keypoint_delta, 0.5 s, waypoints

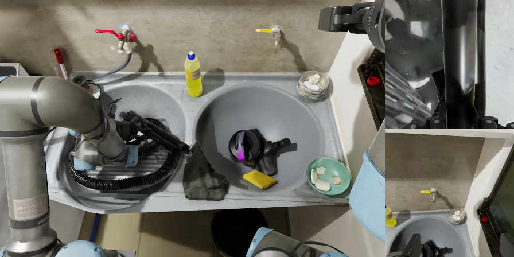R 237 267 356, 23 57 79, 97 -11 -20, 87. L -237 1044 682, 67 67 32, 36 -67 65, 32. Camera 996, -4 83 56, 100 5 0

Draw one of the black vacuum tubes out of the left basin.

L500482500489522480511479521
